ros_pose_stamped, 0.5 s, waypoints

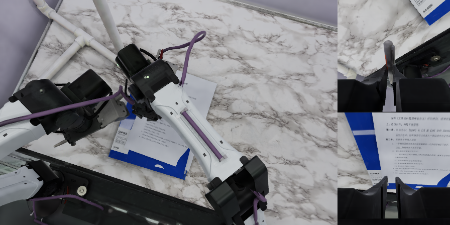R 260 95 88, 8 12 -99, -3 -99 -12, 17. L 154 249 109, 1 3 -100, -71 -70 -2, 10. Camera 129 -11 748, 23 7 -97, 29 -96 0
right_pose: {position: {x: 0.2602, y: 0.0954, z: 0.0885}, orientation: {x: -0.997, y: 0.017, z: -0.037, w: 0.061}}
right_gripper: {position: 0.0174}
left_pose: {position: {x: 0.1536, y: 0.2486, z: 0.1085}, orientation: {x: -0.923, y: 0.385, z: 0.001, w: 0.013}}
left_gripper: {position: 0.0095}

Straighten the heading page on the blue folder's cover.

right_pose: {position: {x: 0.2603, y: 0.1157, z: 0.0675}, orientation: {x: -0.997, y: 0.020, z: -0.038, w: 0.066}}
right_gripper: {position: 0.0261}
left_pose: {position: {x: 0.1500, y: 0.3131, z: 0.1014}, orientation: {x: -0.977, y: 0.213, z: 0.006, w: 0.002}}
left_gripper: {position: 0.0000}
